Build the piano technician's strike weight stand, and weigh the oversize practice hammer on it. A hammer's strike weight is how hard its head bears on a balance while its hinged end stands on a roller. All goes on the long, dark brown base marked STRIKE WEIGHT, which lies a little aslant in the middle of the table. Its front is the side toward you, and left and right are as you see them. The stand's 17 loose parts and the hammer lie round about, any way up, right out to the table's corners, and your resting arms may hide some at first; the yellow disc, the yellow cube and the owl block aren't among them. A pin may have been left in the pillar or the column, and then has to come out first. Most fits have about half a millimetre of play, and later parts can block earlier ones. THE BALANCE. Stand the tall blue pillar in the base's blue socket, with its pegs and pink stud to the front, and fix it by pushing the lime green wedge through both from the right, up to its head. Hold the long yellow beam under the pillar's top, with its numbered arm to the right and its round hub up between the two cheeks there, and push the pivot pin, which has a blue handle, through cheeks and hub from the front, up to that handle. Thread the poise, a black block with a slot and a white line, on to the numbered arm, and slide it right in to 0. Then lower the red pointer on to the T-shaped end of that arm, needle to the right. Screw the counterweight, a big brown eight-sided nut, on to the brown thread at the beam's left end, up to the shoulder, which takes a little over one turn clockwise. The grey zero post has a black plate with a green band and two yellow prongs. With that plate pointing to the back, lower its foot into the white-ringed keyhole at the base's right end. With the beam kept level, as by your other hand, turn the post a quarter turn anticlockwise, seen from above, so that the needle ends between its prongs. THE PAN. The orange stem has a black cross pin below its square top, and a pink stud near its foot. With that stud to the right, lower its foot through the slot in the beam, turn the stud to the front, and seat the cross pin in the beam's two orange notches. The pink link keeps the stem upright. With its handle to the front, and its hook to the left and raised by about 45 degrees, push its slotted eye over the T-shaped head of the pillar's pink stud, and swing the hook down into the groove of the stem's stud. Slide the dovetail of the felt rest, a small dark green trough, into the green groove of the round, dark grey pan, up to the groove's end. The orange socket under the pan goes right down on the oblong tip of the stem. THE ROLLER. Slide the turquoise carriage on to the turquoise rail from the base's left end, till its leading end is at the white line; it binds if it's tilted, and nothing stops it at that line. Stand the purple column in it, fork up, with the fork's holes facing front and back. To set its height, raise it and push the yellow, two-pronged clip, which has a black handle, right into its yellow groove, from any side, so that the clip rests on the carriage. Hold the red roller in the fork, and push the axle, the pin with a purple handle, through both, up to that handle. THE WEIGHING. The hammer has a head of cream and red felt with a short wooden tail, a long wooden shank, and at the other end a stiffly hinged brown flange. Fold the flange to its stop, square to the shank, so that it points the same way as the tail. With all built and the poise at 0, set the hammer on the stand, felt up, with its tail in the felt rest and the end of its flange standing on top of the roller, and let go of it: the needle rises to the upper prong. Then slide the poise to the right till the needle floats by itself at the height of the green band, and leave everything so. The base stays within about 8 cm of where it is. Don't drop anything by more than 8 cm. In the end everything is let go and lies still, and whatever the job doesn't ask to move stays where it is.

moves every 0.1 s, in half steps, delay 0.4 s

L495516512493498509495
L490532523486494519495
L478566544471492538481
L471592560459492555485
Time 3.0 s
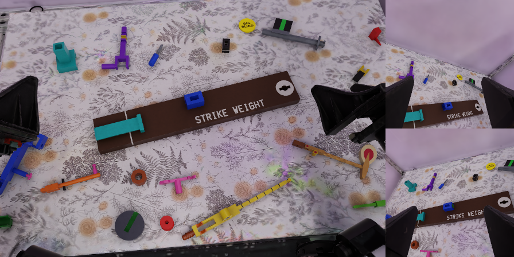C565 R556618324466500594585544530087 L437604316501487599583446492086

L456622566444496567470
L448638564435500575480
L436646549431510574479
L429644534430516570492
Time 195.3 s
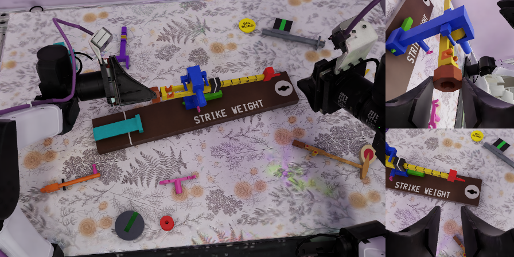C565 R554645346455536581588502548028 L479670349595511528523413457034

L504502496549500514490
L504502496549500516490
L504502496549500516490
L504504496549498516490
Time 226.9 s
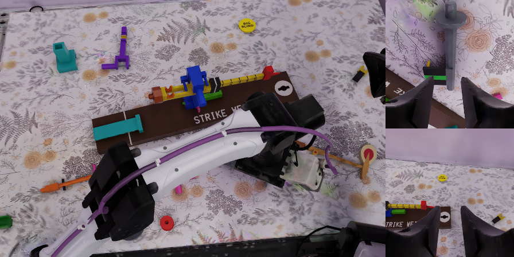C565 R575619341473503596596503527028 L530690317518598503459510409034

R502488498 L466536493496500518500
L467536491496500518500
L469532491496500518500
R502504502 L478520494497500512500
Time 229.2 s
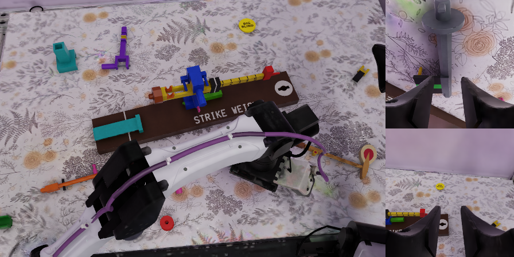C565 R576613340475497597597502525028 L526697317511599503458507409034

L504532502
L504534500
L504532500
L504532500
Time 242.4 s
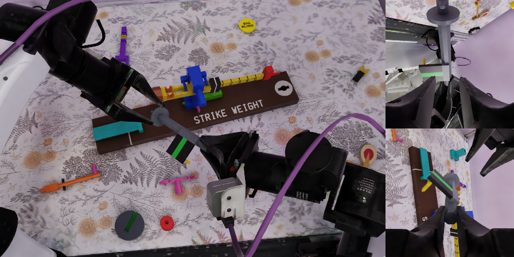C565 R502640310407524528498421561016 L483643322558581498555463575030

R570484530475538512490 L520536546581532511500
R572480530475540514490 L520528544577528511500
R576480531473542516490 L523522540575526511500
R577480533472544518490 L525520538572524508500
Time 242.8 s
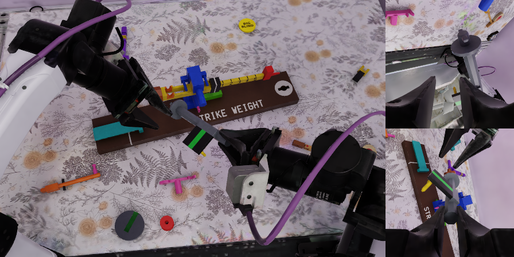C565 R511637312409522536509427567016 L485654324554584507572450549030

R579484533468548519490 L525516534570522508500
R580486531468550521490 L525512534570520506500
R587484534462556525490 L525506532570518506500
R595482536459562529490 L525500530570516504500
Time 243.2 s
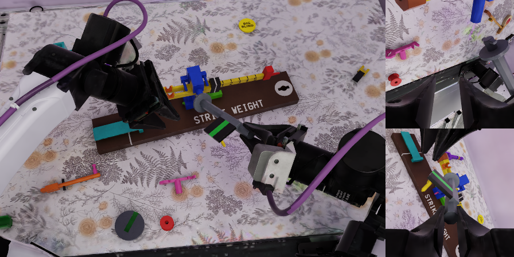C565 R521635315415520548526436572016 L488661327553582523579443521030

R608478548451578538490 L526494528568516504500
R616478552446590546490 L526492526568514502500
R617478566441600553490 L526488524566514500500
R612486578437608557490 L526486520566512500500
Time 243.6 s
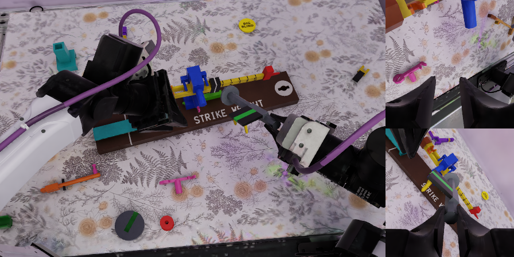C565 R532632319425520563548451572016 L492666328554576535582444496030

R604496595437612559490 L527480518566510498500
R595502605439614559490 L527474516567510496500
R590514622439618555490 L525470512567508494500
R589524636439620551490 L525466512565506494500
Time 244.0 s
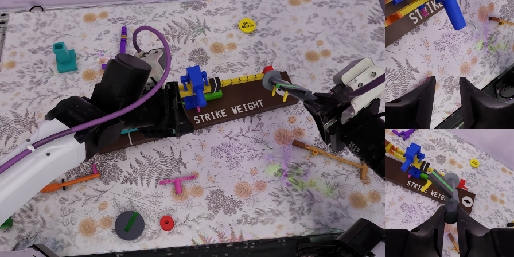C565 R550626326452522585583481552016 L495669329557568546582449475030

R574556643438610539490 L523464508565506492500
R564586640435602529490 L524460506563504489500
R531618603431574514490 L520458502561502489500
R506628575431550504490 L518452500561502487500
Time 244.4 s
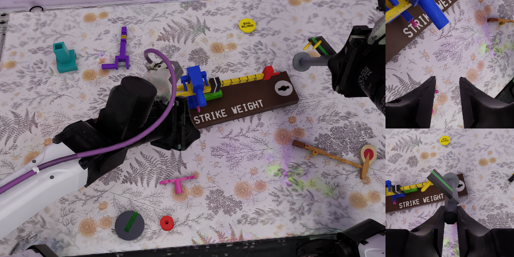C565 R562624344492543590599515502016 L499671327561558555579458456030

R483624529438522495490 L518448498560500485500
R472612498445502487490 L514446497558500483500
R472584475459490486490 L512446495556498481500
R470560471473484490490 L510444495554496481500
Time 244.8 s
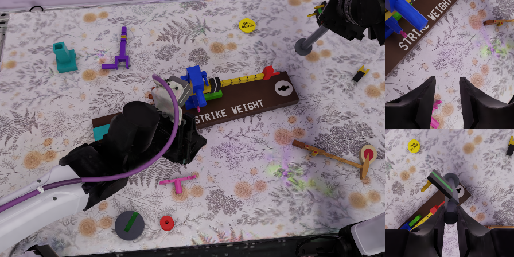C565 R566636370519570569586522455016 L502671325565545561576469443030

R486546475483490492490 L509442493554496479500
R502548478487494493490 L507438493554494477500
R512542481487496493490 L505438494554492475500
R511524485491496493490 L506438497552490474500
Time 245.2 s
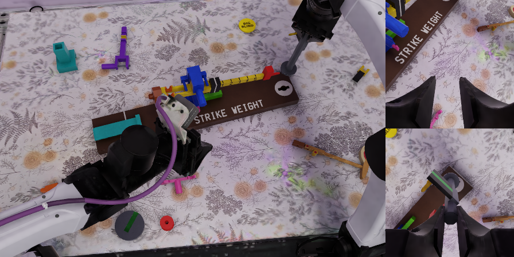C565 R560652374522583551585509449016 L505670323570531565571480433030

R511506489495496494490 L507446509546488474500
R511504487495496494490 L506456519542484476500
R513506485495498494490 L502466526534482479500
R513506485493498493490 L500468528528482480500
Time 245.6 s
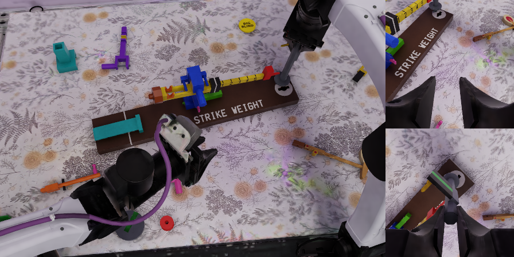C565 R558658373521585548587506450016 L508667320573514567568491428030

R513506485495498494490 L494464520520486480500
R511502485494498495490 L491462511516490481500
R509502487494500495490 L488462505512492483500
R507498489 L488466503509492485500
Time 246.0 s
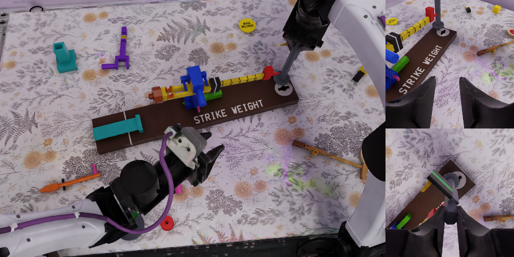C565 R558658373521585548587506451016 L511666323571501570570499429030

R505496492 L488472501507492487500
R504494496 L488474501507492489500
R504494498 L488478501505494488500
R504494500 L490484499505496492500
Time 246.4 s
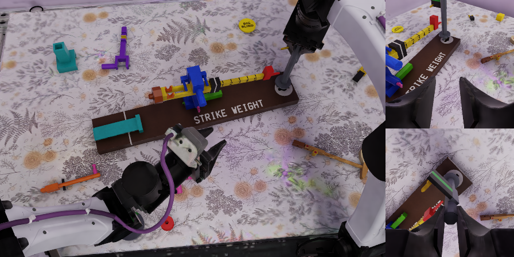C565 R559659372522586546588504452016 L512665325570496572572500430030

R502494502 L494490495503498494500
R502494502 L498492496
R502496504 L500494496
R502496504
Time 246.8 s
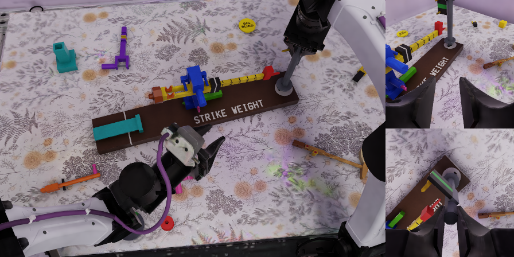C565 R559659371522587545588503452016 L511662326567492574574499433030

R500496504
R498496504
R498496502
R500496504
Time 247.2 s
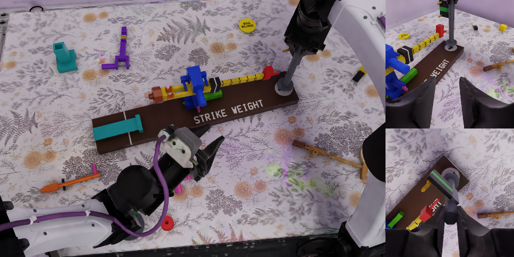C565 R559659371523586545588502452016 L510661325566490574574499433030

R500496504 L500504500
R498496502 L500504500
R498500502 L500504500
L500504500
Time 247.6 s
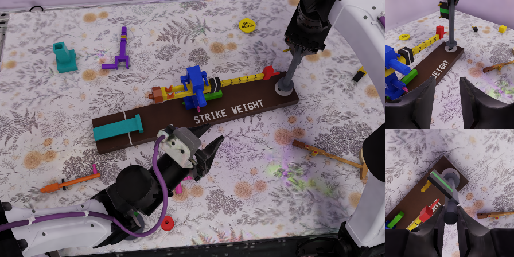C565 R559659371523586545588502452016 L510661325566489574574498433030

L500504500
R500506500
R500510500 L500504500
R500512500
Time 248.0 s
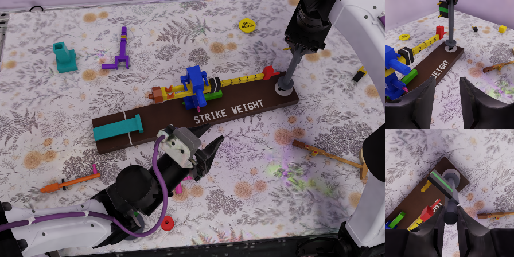C565 R559658371523586546588503452016 L510661325566490574574498433030

R500514500
R500516500
R500520500
R500522500
R498522500
R498522502
R498520502
R500518502
R500514500
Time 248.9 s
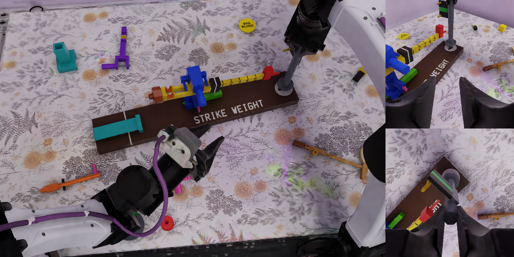C565 R559659371523586546588502452016 L510661325567490574574499433030

R500512500
R500512500
R500514500
R498512500
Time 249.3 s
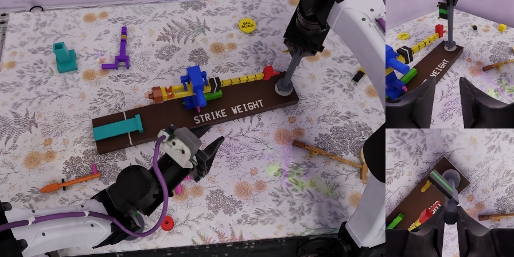C565 R559660371523586546588502452016 L510661325567490574574499433030

R498510500
R498506500
hold
hold
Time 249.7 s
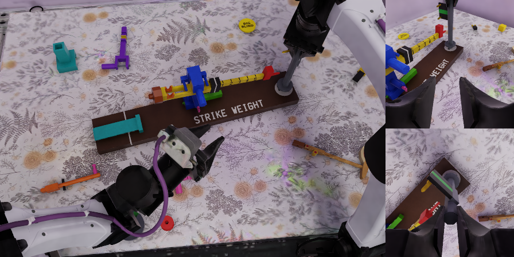C565 R559661371523586546588503452016 L510661325567490574574499433030

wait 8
R498506500
R500514500
R500512500
R500512500
R502510500498500502490
R502508498
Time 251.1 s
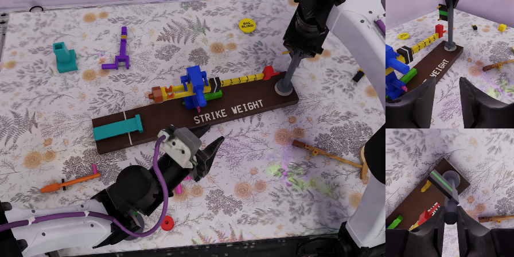C565 R559662372523586546587502452016 L510661325567490574574499433030

R502504498
R502504498
R502504498
R502504498
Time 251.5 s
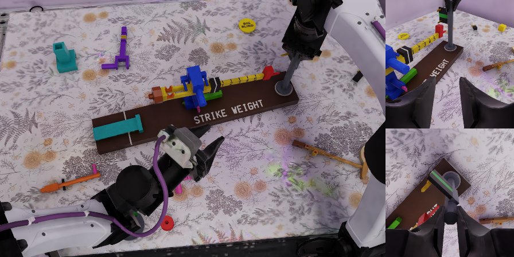C565 R559664372523586546588502452016 L510661325567490574574499433030

R502504498
R502504498
hold
hold
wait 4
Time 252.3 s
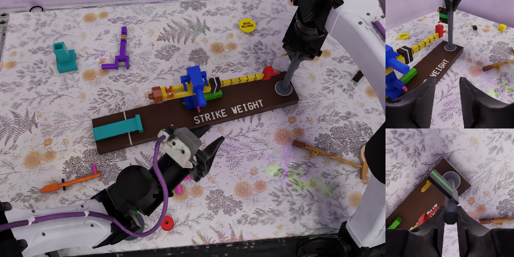C565 R560664372523586546587503451016 L510661325567490574574499433030

R498504498498500500516
R498504498498500500516
R498504498498500500515
R502500500
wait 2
R504498502
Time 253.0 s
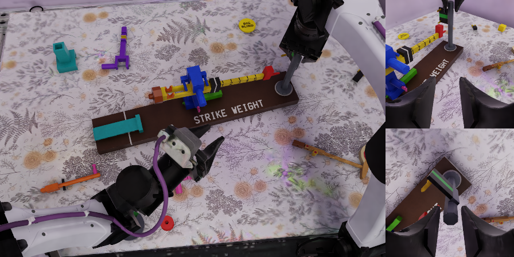C565 R559665371522587545588503452030 L510661325567490574574499433030

hold
R504498502
R504498502
R504498502
R504498502
R502498504
R502498504
R502498504
hold
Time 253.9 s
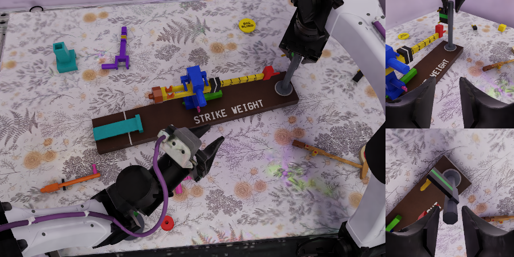C565 R559665371522587545588503452031 L510661325567490574574499433030

hold
hold
hold
hold
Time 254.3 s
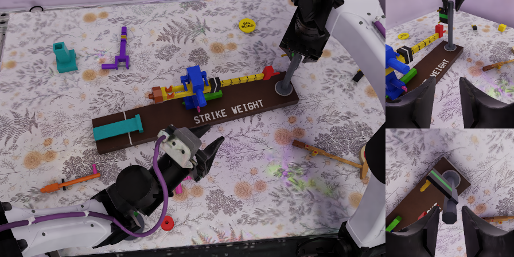C565 R560664371522586545587503451031 L510661325567490574574499433030

hold
hold
L497488508498498502500
L497478514496494502500
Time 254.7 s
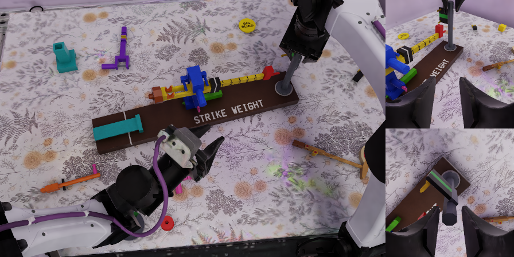C565 R560665371523586545587502451031 L510661325567490574574499433030

L494468524494492503492
L493456536492488503492
L490452547490482503486
L486456551488480505491
L480464550485478509494
L475470552483476511500
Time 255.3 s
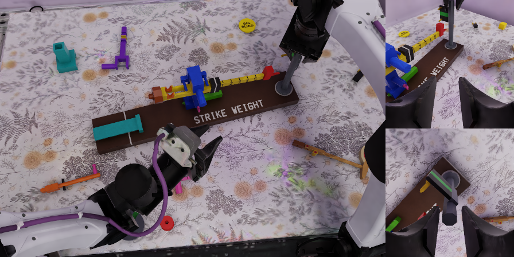C565 R560665371523586545587502451031 L510660325566493575575498433026

L467472551481474510493
L463472553481474510493
L455476552481472510494
L451476552481470510500
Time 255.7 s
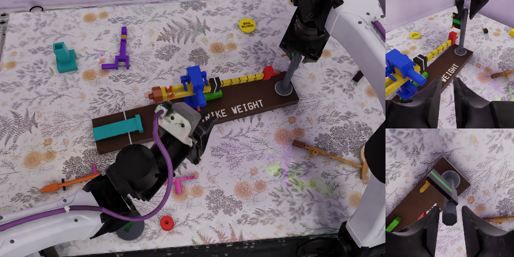C565 R560665371523586545587502451031 L507654332560497580580496440015

L444480549479468512500
L438480549479466512500
L426488548477462512500
L416496545477460512500
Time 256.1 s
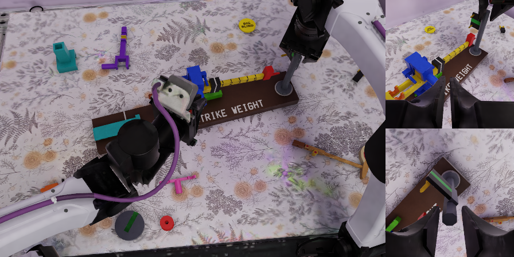C565 R560665371523586545587502451031 L502650339551506586586496449005

L412520539477460512500
L415538531479462512500
L436536521483470511500
L459542514489480507500
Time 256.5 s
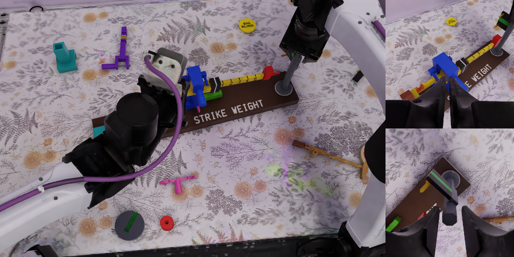C565 R560665371523586545587502451031 L494648346536517592593496464004

L477546510494488505500
L485548509496490504500
L489552509496492504500
L493544511500494502500
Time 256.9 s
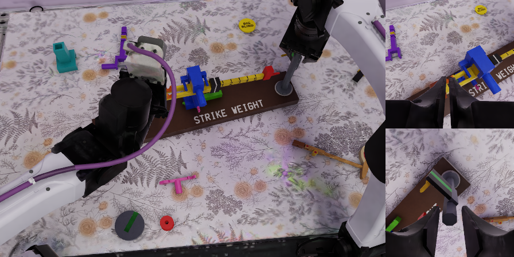C565 R560665371523586545587502451031 L482653349521527594598498479004

L495534514502494500500
L495528514502494500500
L497522514
L497520512
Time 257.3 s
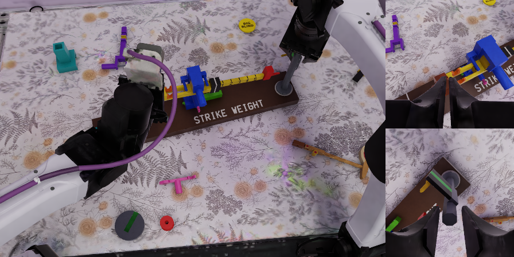C565 R560665371523586545587502451031 L480659349518530594598499481004

L495522512
L495524510
L495524512
L495520510
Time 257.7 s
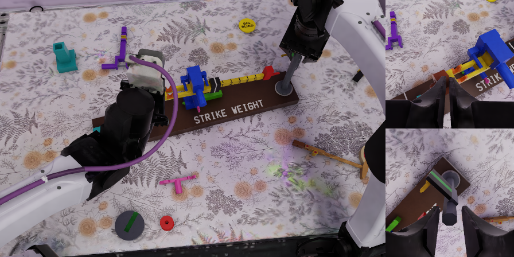C565 R560665371523586545587502451031 L480663349518530594598499482004

L493518509
L493518507
L493518507498496504500
L491518507498496504500
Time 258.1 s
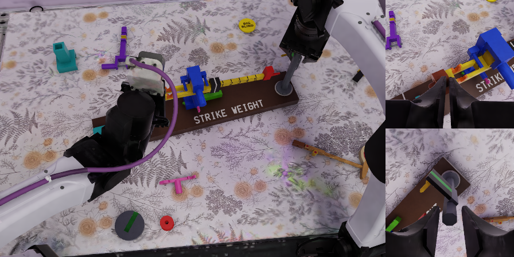C565 R560665371523586545587502451031 L480664350518529594598498482004

L493518507498496504500
L494518505
L494514503
L494506501
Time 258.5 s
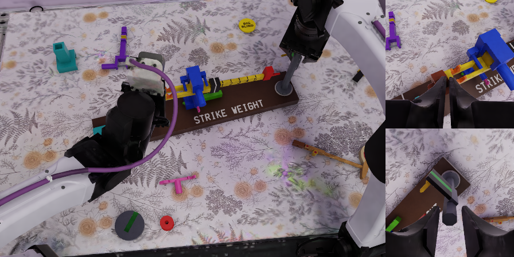C565 R560665371523586545587502451031 L481664350518529594598498482004

L496500502
hold
hold
hold
